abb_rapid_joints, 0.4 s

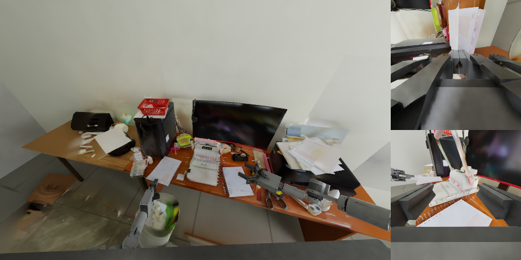R joints 103 -43 -130 -76 16 -26 36, 594 -309 146, 66 73 -17, 75 -67 0, 74. L joints 86 92 -36 -67 78 62 -17, 572 233 59, 95 -4 -32, -31 10 -95, 1. Torso joints 36. Base. Camera 97 1 845, 79 -3 -61, -3 -100 1
T_ROB_R: MoveAbsJ [103.3,-43.4,-130.2,-76.4,15.6,-25.7,36.0], vmax, fine, tool0;
T_ROB_R: g_MoveTo 74.2;
T_ROB_L: MoveAbsJ [86.2,91.6,-36.5,-66.7,77.7,61.6,-17.3], vmax, fine, tool0;
T_ROB_L: g_MoveTo 0.5;
Set_torso [35.7];
Set_base [0.0,0.0,0.0];

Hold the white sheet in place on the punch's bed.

T_ROB_L: MoveAbsJ [86.3,89.4,-30.9,-60.8,93.9,71.5,-36.8], vmax, fine, tool0;
T_ROB_L: g_MoveTo 0.0;
Set_base [-0.2,0.1,0.0];
